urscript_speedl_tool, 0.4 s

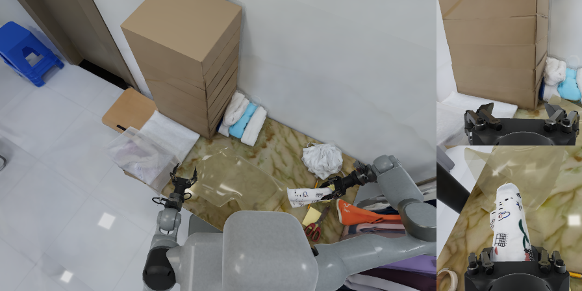R 484 1185 245, -64 73 -22, 16 41 90, 65. L -170 1150 378, 17 27 95, 98 4 -18, 89. Camera 1338, -1 92 39, 100 1 0

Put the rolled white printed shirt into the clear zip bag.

speedl(in_tool([-0.008, -0.006, 0.014, 0.02, 0.01, -0.05]), a=5) # right
rq_move(181) # right
speedl(in_tool([0.000, 0.000, 0.000, 0.00, 0.00, 0.00]), a=5) # left
rq_move(0) # left
